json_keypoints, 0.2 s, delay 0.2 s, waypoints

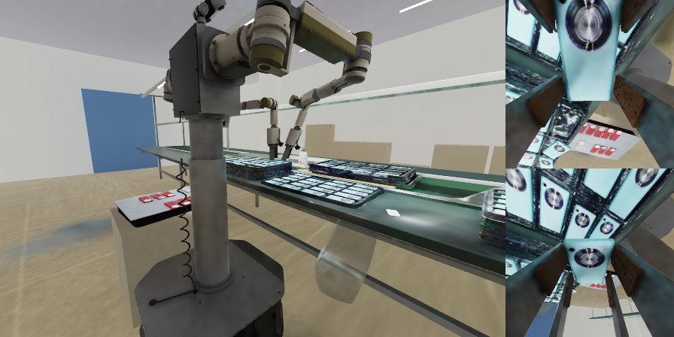R 465 -30 147, -17 30 -94, -87 -49 0, 54. L 431 31 144, 0 -1 -100, -87 -49 1, 62. Camera -371 -762 283, 62 76 -18, 78 -63 0
{"right": {"points": [485.3, -65.3, 259.8, 497.4, -11.2, 147.1, 433.0, -47.8, 147.0]}, "left": {"points": [431.0, 31.8, 264.1, 395.3, 10.4, 144.3, 466.7, 50.8, 143.9]}}

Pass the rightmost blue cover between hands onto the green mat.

{"right": {"points": [485.0, -65.6, 260.2, 493.4, -13.5, 147.5, 436.3, -46.3, 147.3]}, "left": {"points": [432.1, 32.0, 280.2, 394.7, 10.0, 160.5, 469.1, 51.9, 160.0]}}
